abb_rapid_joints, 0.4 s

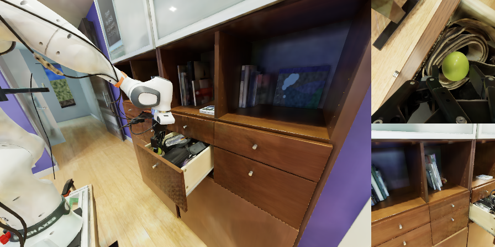R joints -8 -4 6 -136 9 122 43, 436 15 -151, -18 14 -97, 75 66 -5, 46. Camera 237 -523 188, 55 75 -36, 79 -61 -8
MoveAbsJ [-7.5,-3.7,5.6,-136.4,8.8,121.7,43.3], vmax, fine, tool0;
g_MoveTo 46.1;

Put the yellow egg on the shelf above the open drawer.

MoveAbsJ [-7.3,-3.3,5.9,-138.7,10.3,125.6,41.8], vmax, fine, tool0;
g_MoveTo 46.3;
